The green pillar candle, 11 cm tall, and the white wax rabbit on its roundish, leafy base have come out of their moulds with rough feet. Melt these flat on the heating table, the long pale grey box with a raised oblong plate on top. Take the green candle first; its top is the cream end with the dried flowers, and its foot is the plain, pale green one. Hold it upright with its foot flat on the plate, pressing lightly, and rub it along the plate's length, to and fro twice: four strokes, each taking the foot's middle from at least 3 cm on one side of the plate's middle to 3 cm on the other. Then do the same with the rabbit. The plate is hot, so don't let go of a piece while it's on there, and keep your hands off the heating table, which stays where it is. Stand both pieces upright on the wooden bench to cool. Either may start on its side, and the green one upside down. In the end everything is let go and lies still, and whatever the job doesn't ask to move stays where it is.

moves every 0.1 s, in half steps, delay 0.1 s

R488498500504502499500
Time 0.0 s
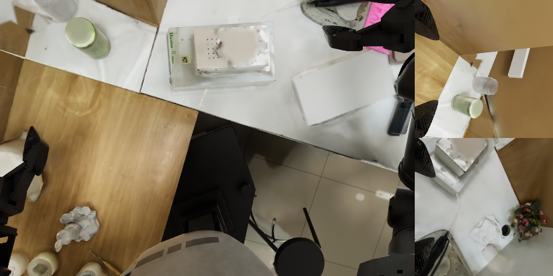C596 R573627305463584541575501566092e601602209 L415628248485559580598499519093e424610124

R478498500510502500500
R443496497520504500500
R422494495529508499500
R382492490538506501500
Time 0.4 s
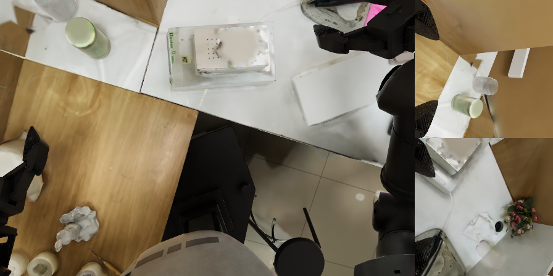C596 R564626305467577554578490562092e592608202 L415628248485559580598499519093e424610124

R366492489546506503500
R355496482544504506500
R363502480539504507500
R379506481534502504500
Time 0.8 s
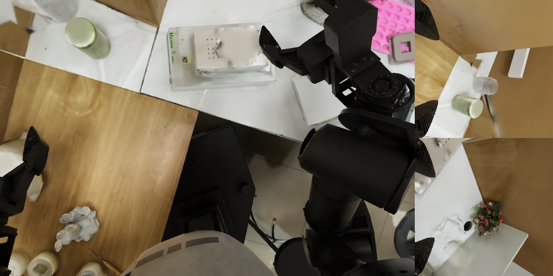C596 R538623305470553579581471551092e570617182 L415628248485559580598499519093e424610124

R394514480528502505500e502472413
R386516480530500504500e521472435
R370524477532498504500
R357534473529494506500
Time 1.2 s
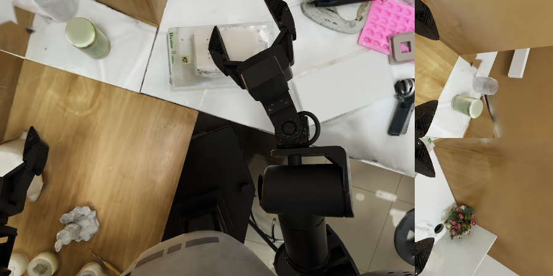C596 R515622304470530591583461540092e566614168 L415628248485559580598499519093e424610124

R356538475529494506500e506506513
R358540477528492505500e510518543
R355540479525488507500
R357546479520486510500
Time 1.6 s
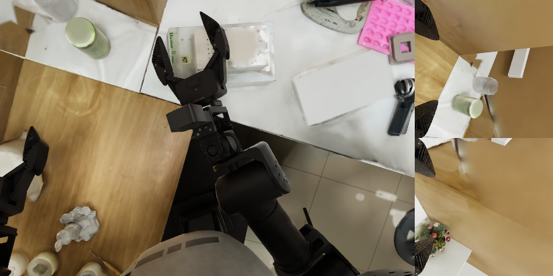C596 R487628299466508594584457534092e564615172 L415628248485559580598499519093e424610124

R363552480516486511500e476528583
R370564479507482516500e478526594
R372570478503476519500
R391586475489474524500
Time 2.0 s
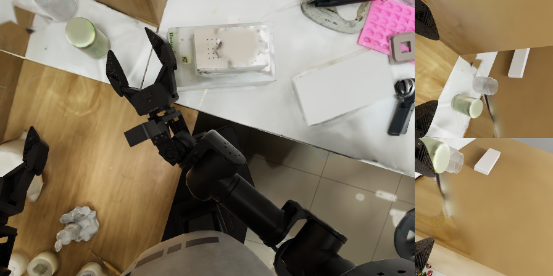C596 R461640295454496589584466542092e558620185 L415628248485559580598499519093e424610124

R407598476476474528500
R442590483471478525500e479504565
R466578487467480522500e495502556
R483550491479486514500
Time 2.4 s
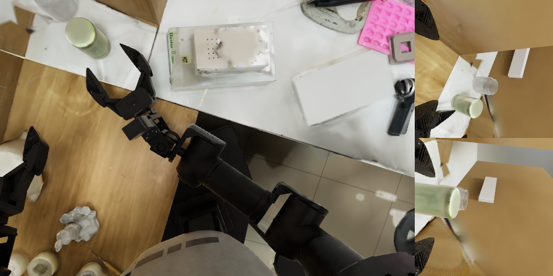C596 R448658291440503580580494560092e552621196 L415628248485559580598499519093e424610124

R491530492486492508500
R494514497493496505500e506500520
Re508500520
hold
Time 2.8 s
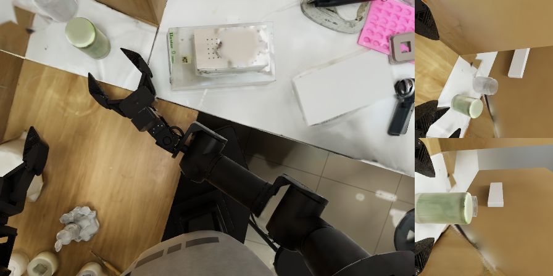C596 R447661290438505578578500562092e552621200 L415628248485559580598499519093e424610124

hold
hold
hold
R494500509
R488502518
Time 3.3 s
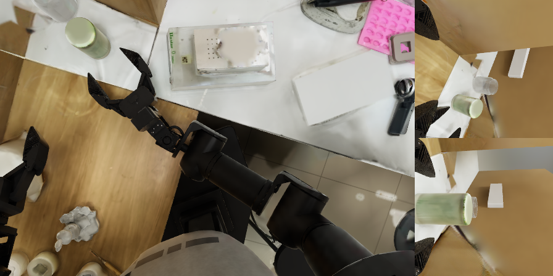C596 R447661290437505578578500563092e552621202 L415628248485559580598499519093e424610124

R475500536
R466500549e462490562
R461496554e454486571
R456496551
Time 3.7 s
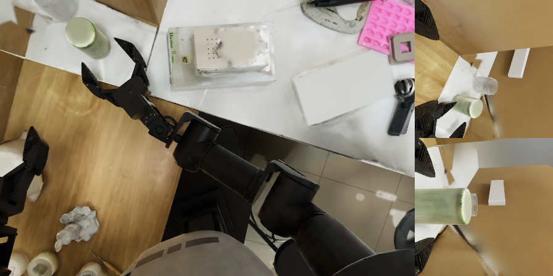C596 R441662299438505578578501562092e545619210 L415628248485559580598499519093e424610124

R464498538502500500500
R476500528
R488502512
R491498502
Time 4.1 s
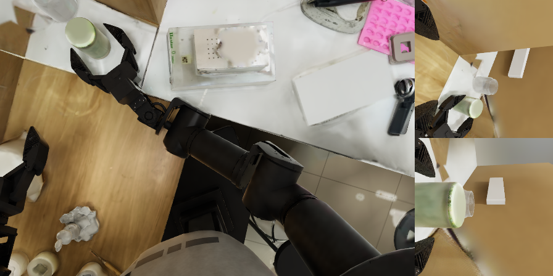C596 R436662305438504578579500562092e538617217 L415628248485559580598499519093e424610124

R496500499500500498460
R498500500500500500460
R498496500502498500460
R498500500500500500476
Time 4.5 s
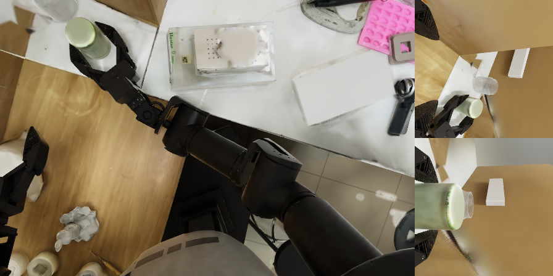C596 R436662305438504578578500562066e538616218 L415628248485559580598499519093e424610124

R500502500500500500481
R500502500500500500481
R500502500500500500481
hold
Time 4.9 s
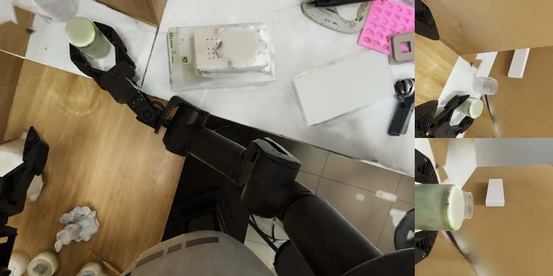C596 R436662305438504578578500562066e538616219 L415628248485559580598499519093e424610124

hold
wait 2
R500486498500498498490
R503472496503498496490
R508434489511494494490
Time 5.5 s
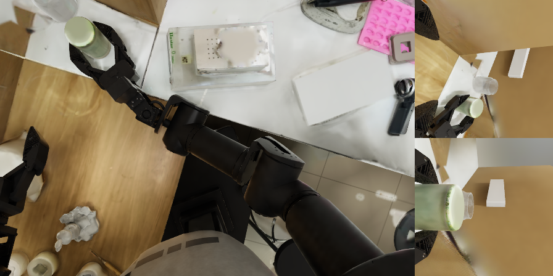C596 R437661305438506578578498562066e544616220 L415628248485559580598499519093e424610124

R505400485518488489490
R515376474537480478490e620484545
R525374464549474467490e624468554
R532390461557474460490
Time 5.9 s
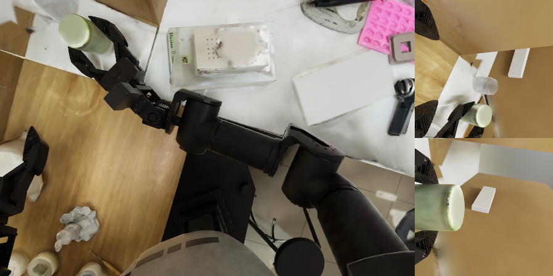C596 R440647301431504573570475567066e560615224 L415628248485559580598499519093e424610124

R534398462560476461490
R539418465563482457490
R544426470563488459490
R545436468563492459490
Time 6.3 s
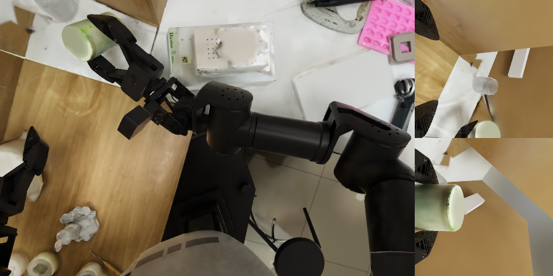C596 R451630294422499562540423550066e582606232 L415628248485559580598499519093e424610124

R546444470565496459490e556464507
R548450473563500459490e547470499
R552458475561504459490
R555466478561508457490
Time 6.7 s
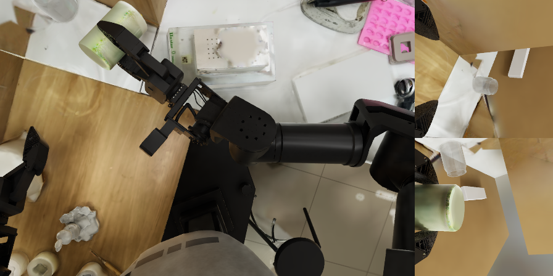C596 R461623291422497562514402513066e591599234 L415628248485559580598499519093e424610124

R556468482561510457490
R556474484557514458490
R555480488553516459490
R552488492548518460490
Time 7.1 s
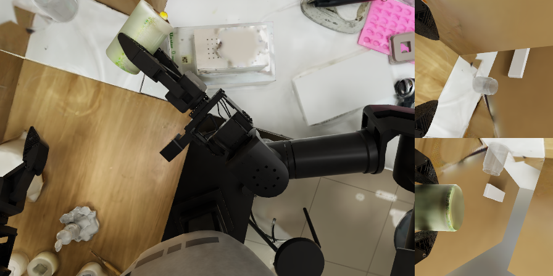C596 R473618289427494568480406471066e596595234 L415628248485559580598499519093e424610124

R555492500546520460490e513498486
R558494505543522455490e517496485
R565498510542526453490
R568498515542530449490
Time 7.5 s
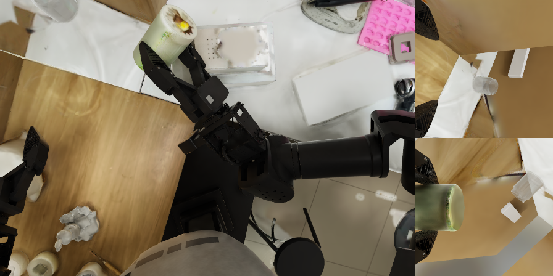C596 R487618289438493578442436449066e600594232 L415628248485559580598499519093e424610124

R570502517541534445490
R571506524535534444490
R568510525527532444490
R553510520518528457490
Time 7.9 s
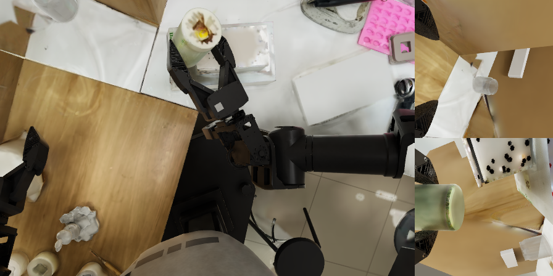C596 R500621293454495589415476454066e603591231 L415628248485559580598499519093e424610124

R538512515512522468490
R520520510508512479490
R511522506504506489490
R506524503503504494490
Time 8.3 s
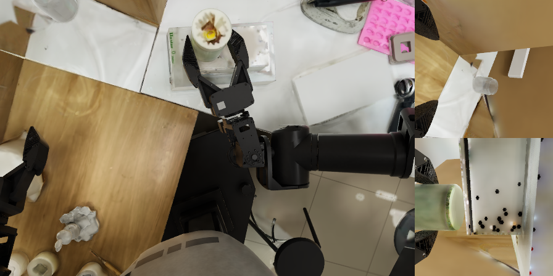C596 R508627296466497594406500466066e604590231 L415628248485559580598499519093e424610124

R500522500
R498516500
R498512500
R498504500
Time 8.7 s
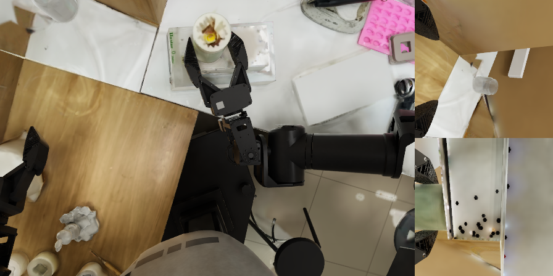C596 R509631296467497594406500467066e603592230 L415628248485559580598499519093e424610124

R498504498
R498504498
R498504498
R498504498
R498504498
R498504498
R500504498
R500504498
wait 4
R500498498
R500492498
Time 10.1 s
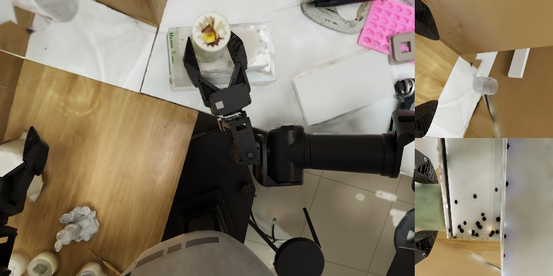C596 R508630296466496594406500466066e602592230 L415628248485559580598499519093e424610124

R500492500
R500492500
R500492502
R500492502
